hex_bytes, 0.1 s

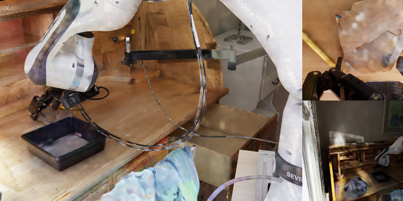R -343 526 1084, -46 85 27, -51 0 -86, 88. Camera 715, 0 40 91, 100 0 0

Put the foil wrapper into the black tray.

804804808800800800002
